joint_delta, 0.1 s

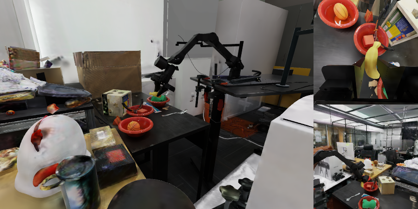R joints 2 145 101 -15 -3 -23, 574 29 141, 51 6 -86, 40 -90 17, 24. Camera 797 940 401, -22 -92 -33, -97 24 0

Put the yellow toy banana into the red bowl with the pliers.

R503511511521503529495
